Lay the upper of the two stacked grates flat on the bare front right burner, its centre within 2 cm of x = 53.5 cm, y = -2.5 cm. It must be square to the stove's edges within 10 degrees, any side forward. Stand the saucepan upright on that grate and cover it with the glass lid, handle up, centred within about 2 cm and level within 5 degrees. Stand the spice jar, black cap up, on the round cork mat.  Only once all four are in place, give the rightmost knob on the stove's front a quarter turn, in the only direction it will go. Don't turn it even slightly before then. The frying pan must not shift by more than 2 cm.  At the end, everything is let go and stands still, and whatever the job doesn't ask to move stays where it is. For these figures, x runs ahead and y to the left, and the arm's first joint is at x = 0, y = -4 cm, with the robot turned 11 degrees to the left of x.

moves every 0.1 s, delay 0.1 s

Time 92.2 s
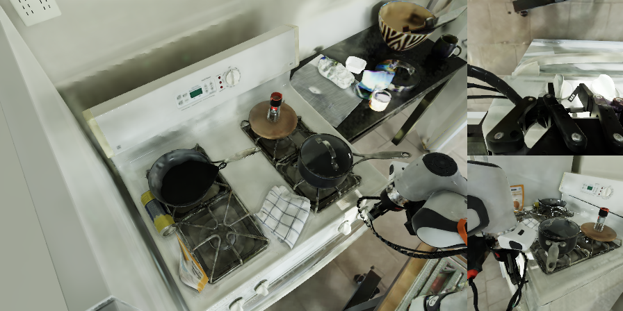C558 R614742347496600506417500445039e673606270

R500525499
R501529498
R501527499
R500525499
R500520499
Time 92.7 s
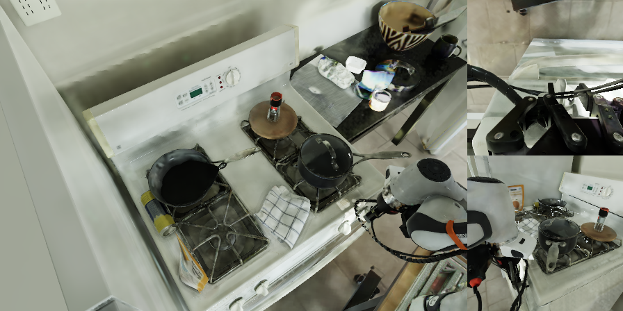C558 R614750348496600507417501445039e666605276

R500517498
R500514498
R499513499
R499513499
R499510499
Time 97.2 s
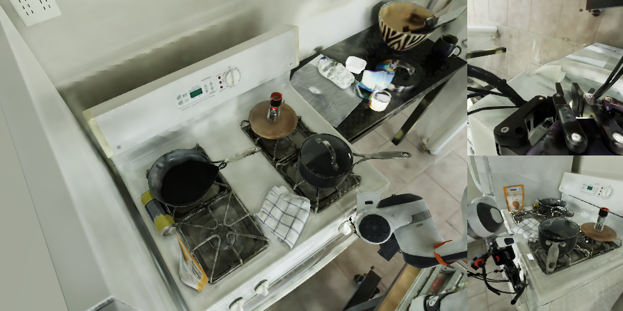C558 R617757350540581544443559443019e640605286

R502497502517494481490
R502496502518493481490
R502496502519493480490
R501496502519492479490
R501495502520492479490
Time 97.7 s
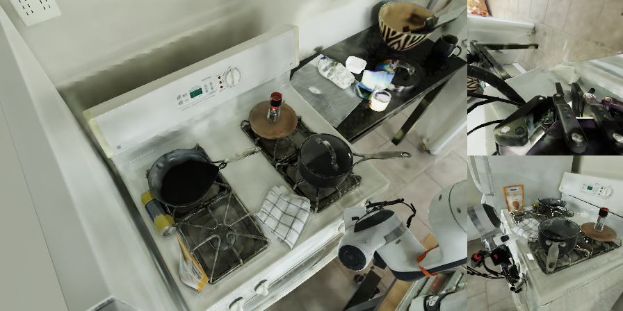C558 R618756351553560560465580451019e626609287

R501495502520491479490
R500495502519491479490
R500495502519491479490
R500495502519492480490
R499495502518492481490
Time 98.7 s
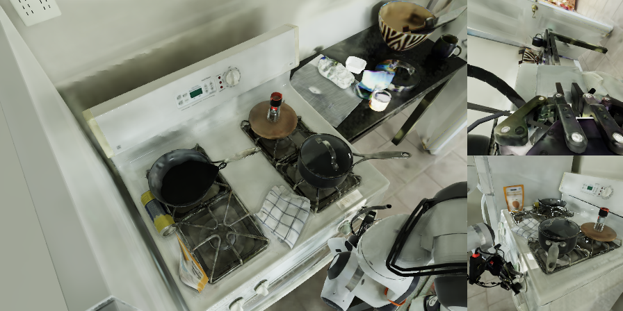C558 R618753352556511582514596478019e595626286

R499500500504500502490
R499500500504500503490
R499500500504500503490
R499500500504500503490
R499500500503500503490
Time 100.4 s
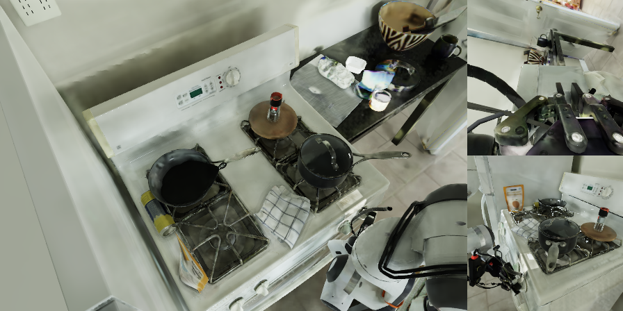C558 R618753352556508583512598482018e593628287

R500500499500500500524
R502499500500500500514
R503499500500500500505
R503499501
R503499500
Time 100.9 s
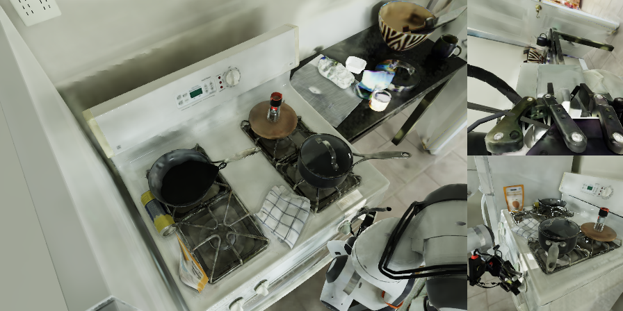C558 R618753351556509583512598482041e593628287

R503499500
R503499500
R503499500
R502499501
hold
R498497488
R496494476
R492486464
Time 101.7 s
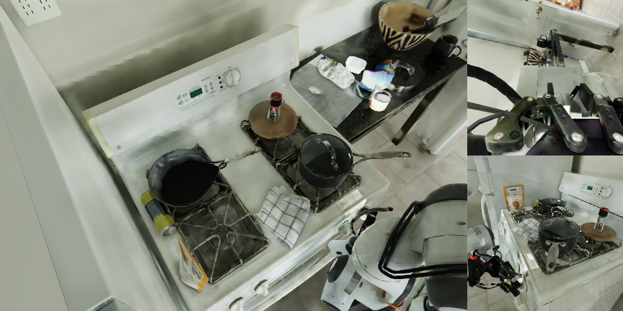C558 R619753350557509582512597481041e594627285

R488477458
R487469460
R487464465
R491470477
R495477488
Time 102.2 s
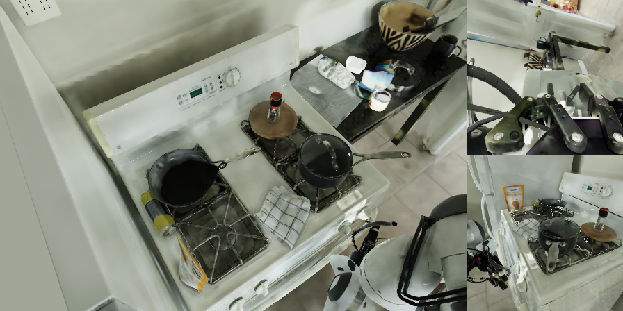C558 R616748337556509582510598482041e596624280

R497483495
R499487497500500497500
R498489497500500497500
R498490498500500497500
R497491498
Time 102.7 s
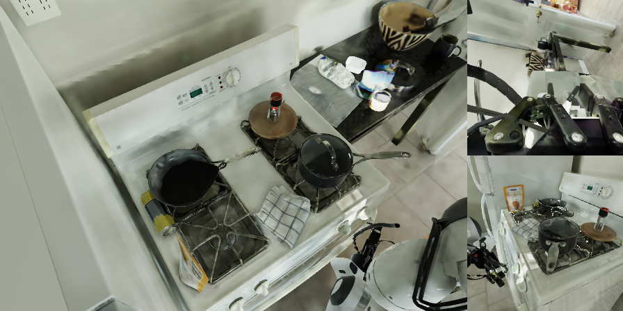C558 R616745336556509582511598482041e599621278

R497494498
R498496498
R499498498
hold
hold
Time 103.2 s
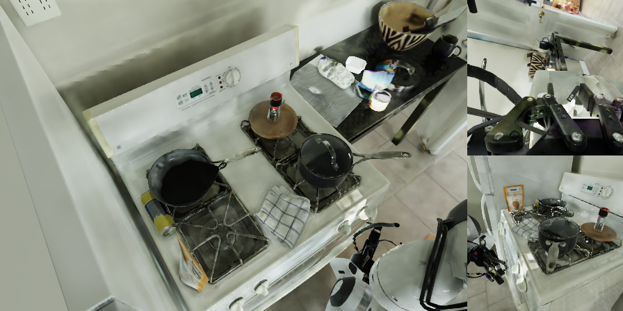C558 R615744335556508582512598482041e600620277

hold
hold
hold
hold
hold
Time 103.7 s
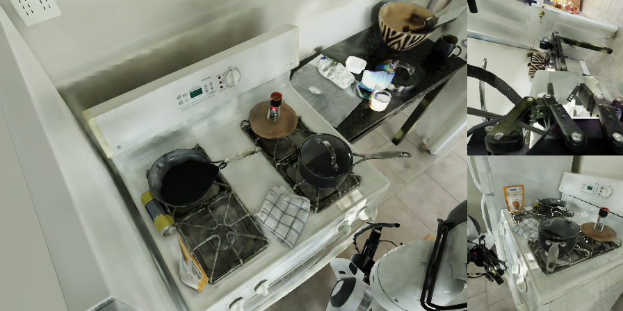C558 R615743335556508583512598482041e600620277

hold
hold
hold
hold
hold
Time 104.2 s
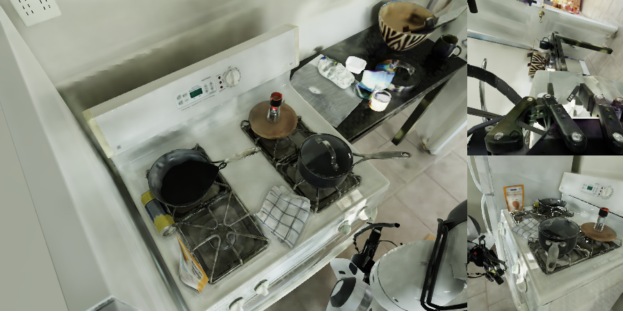C558 R615743335556508583512598482041e600620277

hold
hold
hold
hold
hold
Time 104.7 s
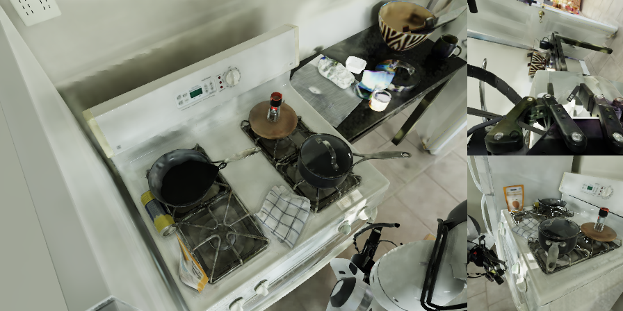C558 R615743335556508583512598482041e600620277

done
